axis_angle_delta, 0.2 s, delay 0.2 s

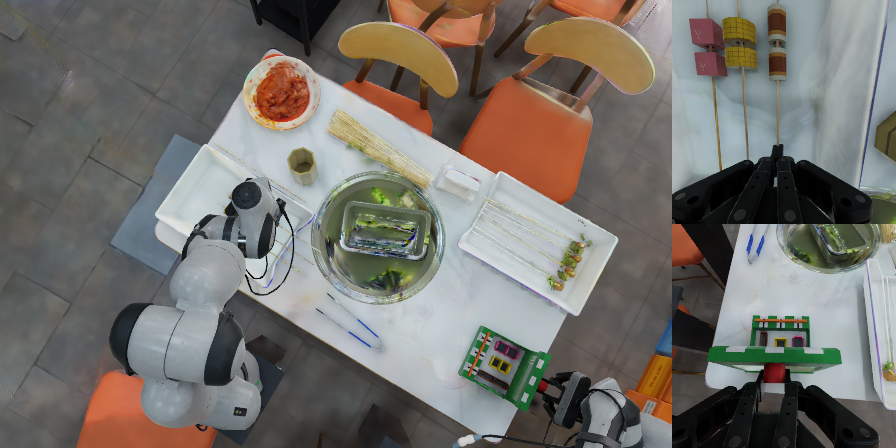R 419 -423 187, -3 42 -91, 100 9 1, 27. L 428 409 35, 0 -7 -100, 100 -2 0, 2. Camera 352 144 1475, 12 8 -99, 52 -85 0

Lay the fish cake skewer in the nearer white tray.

right position: 0.2 0.5 -0.2; rotation: 0.01 0.13 -0.99 0.7; gripper: 2.6
left position: -0.2 -0.1 0.0; rotation: 0.47 0.76 -0.45 0.2; gripper: 0.0
